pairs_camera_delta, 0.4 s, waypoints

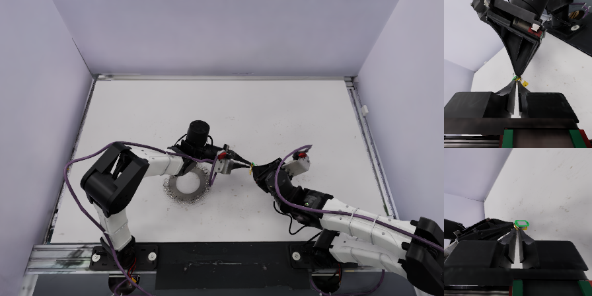R 112 67 906, -19 -53 82, 66 55 51, 3. L 79 54 917, 96 29 2, -29 96 2, 3. Camera 946, 0 -52 -86

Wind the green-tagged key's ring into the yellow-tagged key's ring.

R: position x=-4 y=+8 z=+1 rotation rx=-12.6 ry=-0.7 rz=-14.1 grip=-3 | L: position x=-1 y=+8 z=+5 rotation rx=-7.9 ry=-1.0 rz=+4.2 grip=-3
